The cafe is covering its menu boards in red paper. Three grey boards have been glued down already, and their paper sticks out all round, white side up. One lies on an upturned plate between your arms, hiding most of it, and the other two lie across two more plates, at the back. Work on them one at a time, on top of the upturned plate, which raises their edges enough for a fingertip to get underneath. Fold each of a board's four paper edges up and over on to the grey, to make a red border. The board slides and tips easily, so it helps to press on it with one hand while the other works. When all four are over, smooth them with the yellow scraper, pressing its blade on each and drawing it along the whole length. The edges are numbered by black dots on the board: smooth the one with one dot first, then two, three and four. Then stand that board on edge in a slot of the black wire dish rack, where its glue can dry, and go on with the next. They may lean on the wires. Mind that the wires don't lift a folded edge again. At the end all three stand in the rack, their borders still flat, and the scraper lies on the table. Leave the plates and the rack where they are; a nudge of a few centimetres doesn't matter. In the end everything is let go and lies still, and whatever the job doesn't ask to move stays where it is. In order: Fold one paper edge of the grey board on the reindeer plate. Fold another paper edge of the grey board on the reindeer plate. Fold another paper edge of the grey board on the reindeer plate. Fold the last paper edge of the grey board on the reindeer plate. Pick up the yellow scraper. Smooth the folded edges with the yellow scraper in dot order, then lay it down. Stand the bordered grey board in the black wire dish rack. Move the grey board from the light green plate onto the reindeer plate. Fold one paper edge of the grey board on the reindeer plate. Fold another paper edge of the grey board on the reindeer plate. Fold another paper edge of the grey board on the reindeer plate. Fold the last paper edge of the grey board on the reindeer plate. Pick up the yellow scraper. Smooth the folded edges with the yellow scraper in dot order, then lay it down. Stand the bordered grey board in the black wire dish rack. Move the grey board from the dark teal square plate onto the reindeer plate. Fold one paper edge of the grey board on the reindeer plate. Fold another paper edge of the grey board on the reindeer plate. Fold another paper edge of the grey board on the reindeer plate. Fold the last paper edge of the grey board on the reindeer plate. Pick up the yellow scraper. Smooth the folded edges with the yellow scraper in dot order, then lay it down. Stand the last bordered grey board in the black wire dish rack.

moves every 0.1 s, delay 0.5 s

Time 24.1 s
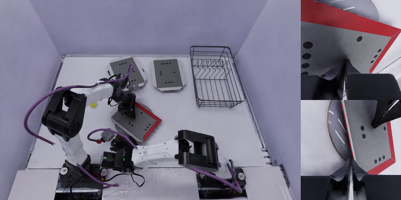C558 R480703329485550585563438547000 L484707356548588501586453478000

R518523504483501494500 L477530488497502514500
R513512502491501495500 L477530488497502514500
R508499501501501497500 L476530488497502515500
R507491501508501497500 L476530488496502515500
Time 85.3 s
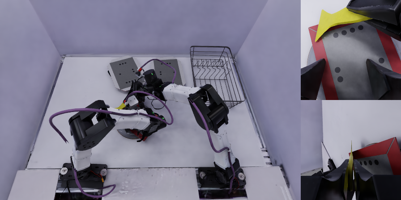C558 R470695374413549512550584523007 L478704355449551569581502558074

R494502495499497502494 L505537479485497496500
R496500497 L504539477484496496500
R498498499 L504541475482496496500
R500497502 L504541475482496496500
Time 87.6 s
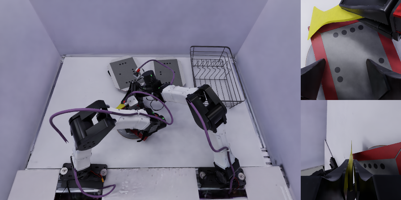C558 R468695372411544509545586525007 L479704355449551569581500559074

R502518501499500496494 L500544472481495493500
R503524500498500495494 L501543471481496493500
R508528502499502493494 L500542471481495495500
R511528507500503493494 L497541470480495497500
R516525515501503493494 L497541470480495497500
R522524522500503493494 L497541470480495497500
R529524531501503494494 L498541470480495497500
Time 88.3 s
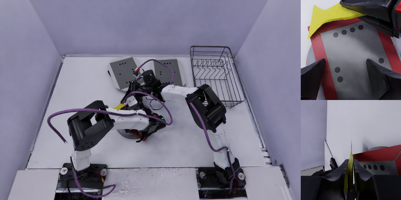C558 R467696373411545509546586524007 L478704354450551570581500559074

R535524536500503494494 L498541470480495496500
R536524535500502494494 L498541470480495496500
R535524532499500494494 L498541470480495496500
R533524529499499494494 L498541470480495496500
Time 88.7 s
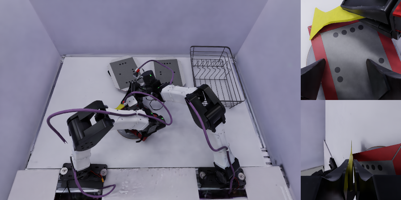C558 R468696373411546509546585524007 L478704354450551570581500558074

R532525527499499494494 L498541470480495496500
R533525526499499494494 L498541470480495496500
R534525526499499494494 L498541470480495496500
R534525527499499494494 L498541470480495497500
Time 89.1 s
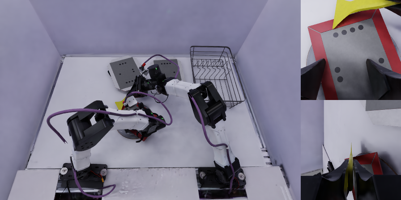C558 R476696386412546513548585524007 L478704354450551570581500558074

R534525527498499495494 L498541470480495497500
R529520520498497497494 L499542471481495496500
R523515513498496498494 L501543471481495495500
R516502506497495500494 L501543471481495495500
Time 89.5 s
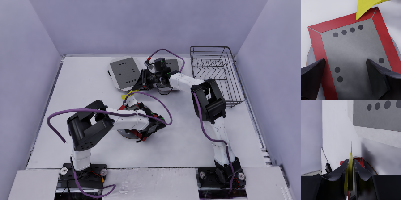C558 R482696396412546514548584524007 L478704354450551570581500558074

R510488501497494502494 L500543471480495495500
R510473493497494502494 L500543470480495495500
R513464488498495502494 L500543470480495495500
R514471486497497501494 L500543470480495495500
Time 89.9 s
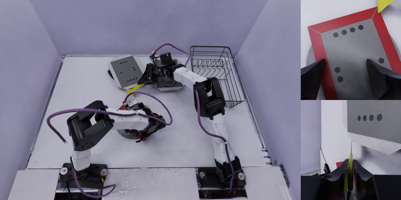C558 R489696405412546514548584525007 L478704354450551570581500558074

R524470481498499500494 L500543470480495495500
R532466476499500500494 L500543470480495495500
R538468471 L500543470480495495500
R540471470500501500494 L500543470480495495500
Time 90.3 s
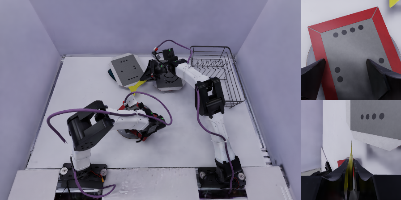C558 R491692407412546511547585525007 L478704354450551570581500558074

R540479468500501500494 L500543470480495495500
R539486465498501500494 L500543470480495495500
R528490473 L500543470480495495500
R527490472500501501494 L500543470480495495500
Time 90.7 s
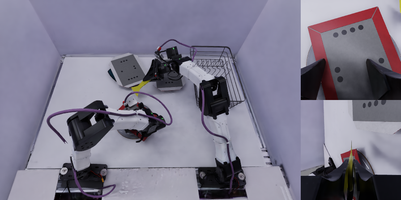C558 R496687403413548510549584521007 L478704354450551570581500558074

R528490468500502501494 L500543470480495495500
R533491460499503501494 L500543470480495495500
R526487472502502501494 L500543470480495495500
R525487474504503502494 L500543471480495495500
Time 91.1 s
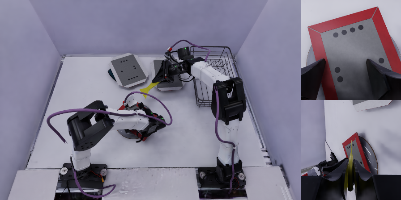C558 R510681394415550513552584517007 L478704354450551570581500558074

R525492471503503502494 L500543470480495495500
R529499461501504502494 L500543470480495495500
R524497471501504502494 L500543470480495495500
R524495473503505503494 L500543470480495495500
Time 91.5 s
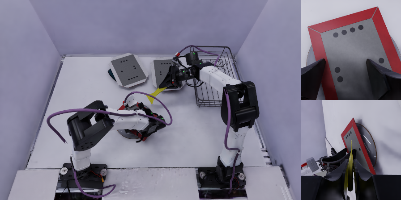C558 R517680386416552514554584511007 L478704354450551570581500558074

R524497471502505503494 L500543470480495495500
R528501463500507504494 L500543470480495495500
R522499470500505504494 L500543470480495495500
R522499472500505505494 L500543470480495495500
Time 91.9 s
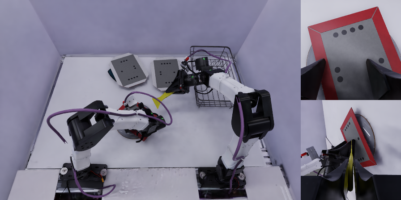C558 R526678376417552520554584508007 L478704354450551570581500558074

R524501471500506505494 L500543470480495495500
R530507464498507506494 L500543470480495495500
R523504470498506505494 L500543470480495495500
R522504471499505506494 L500543470480495495500
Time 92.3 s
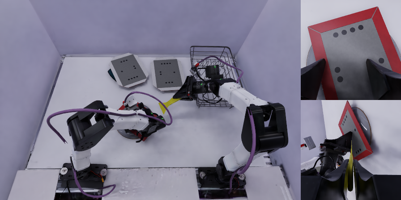C558 R534678367418551527554584506007 L478704354450551570581500558074

R523508469498505507494 L500543470480495495500
R530514462496507507494 L500543470480495495500
R523511468496505506494 L500543470480495495500
R520513468496504507494 L500543470480495495500
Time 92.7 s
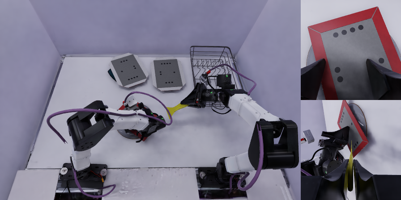C558 R543678360420549535552585501007 L478704354450551570581500558074

R519518466495504509494 L500543470480495495500
R525524461494506510494 L500543470480495495500
R518519466495504509494 L500543470480495495500
R513520467495504510494 L500543470480495495500
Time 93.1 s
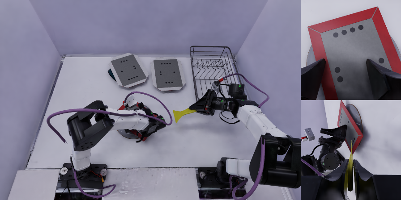C558 R553679354423546543549587495007 L478704354450551570581500558074

R510524467495505512494 L500543470480495495500
R512530466493508514494 L500543470480495495500
R508534471494505512494 L500543470480495495500
R499531477497500510494 L500543470480495495500
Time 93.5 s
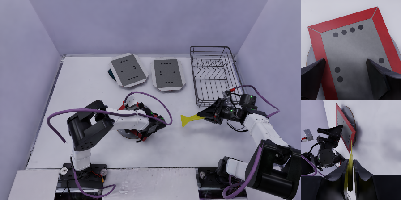C558 R563684348426545550544589486007 L478704354450551570581500558074

R494527482500497508494 L500543470480495495500
R493517486502497506494 L500543470480495495500
R494514491504498505494 L500543470480495495500
R493511493504499504494 L500543470480495495500
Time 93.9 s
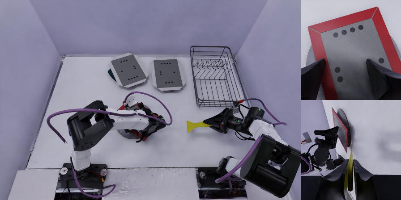C558 R569691343428543554538590479007 L478704354450551570581500558074

R492512493502500505494 L500543470480495495500
R492511492501500506494 L500543470480495495500
R493509493501500506494 L500543470480495495500
R492509493501500506494 L500543470480495495500
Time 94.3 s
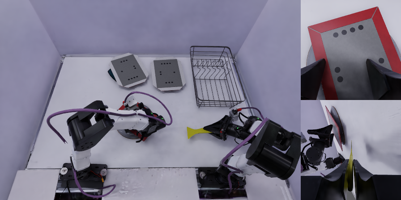C558 R570699339426543552535590476007 L478704354450551570581500558074

R492508492501500506494 L500543470480495495500
R492507492501500506494 L500543471480495495500
R492504492500500506494 L500543470480495495500
R492501492500500506494 L500543470480495495500
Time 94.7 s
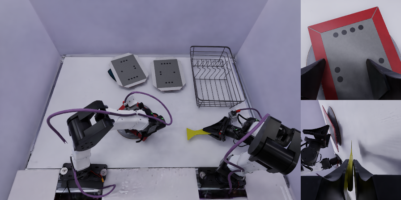C558 R570703339426543552536590477007 L478704354450551570581500558074

R492500492500500506494 L500543470480495495500
R492500491500500506494 L500543470480495495500
R491500491499500506494 L500543470480495495500
R491500491499500506494 L500543470480495495500
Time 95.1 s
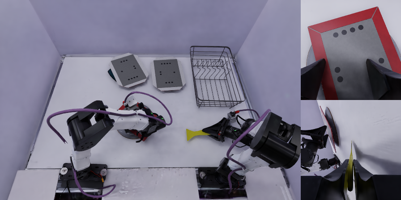C558 R570706339426542553536591478007 L478704354450551570581500558074

R492500492499500505494 L500543470480495495500
R495499495500500504494 L500543470480495495500
R498498498 L500543470480495495500
R499498499 L500543470480495495500
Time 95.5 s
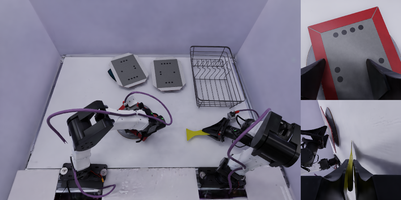C558 R570706339426541553536591479007 L478704354450551570581500558074

L500543470480495495500
L500543470480495495500
L500543470480495495500
L500543470480495495500
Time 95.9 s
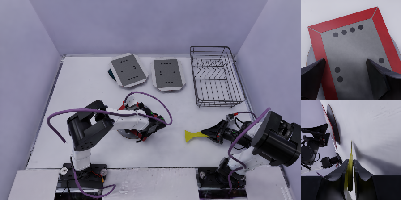C558 R568706337424539553532592478007 L478704354450551570581500558074

R500500500499500500540 L500532478485496496500
R500500500499500500540 L500522485490497498500
R500500500499500500538 L500511492495499499500
R500500499499500500507 L500501500500500500500
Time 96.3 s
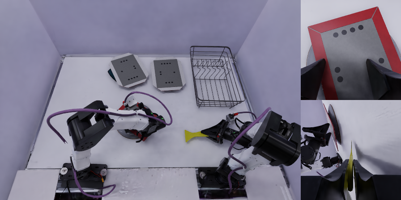C558 R568706337424538553532593479007 L478704354450551570581500558074

L500486500
L500473499
L499468499
R504501499495500493500 L493465503498502499500
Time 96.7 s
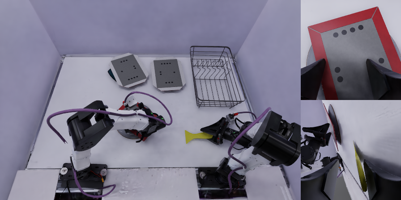C558 R568706337424538553532593479047 L478704354450551570581500558074

R507502497491500487500 L485468505496504500500
R510502495487501481500 L473476508494508501500
R513504495484501477500 L465486509492511501500
R513506494481501476500 L463495511491514501500
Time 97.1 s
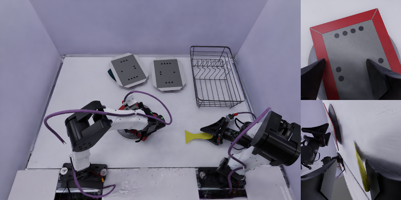C558 R568706337424538553531593478050 L478701354450552570581499558074

R514508493479501476500 L467497515491517500500
R515508492478502476500 L472497519491519498500
R516508492479503476500 L474496520492520498500
R514507494484503481500 L486497518494518498500
